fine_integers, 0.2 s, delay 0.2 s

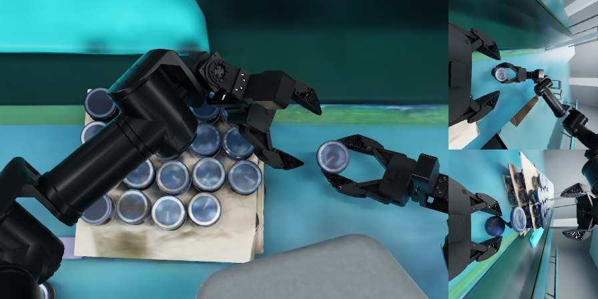R 364 -156 50, 40 82 -40, 90 -44 -1, 58. L 365 -97 205, -27 -75 -60, -94 35 -1, 87. Camera 149 56 1178, 20 0 -98, -1 -100 0
36366,-15596,5038,-18989,-11683,-12320,5756,36490,-9719,20495,13045,-19026,6642,8657

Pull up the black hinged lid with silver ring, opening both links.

36242,-15386,2790,-19269,-11361,-12506,1676,37167,-8605,21982,12996,-19052,6751,8582
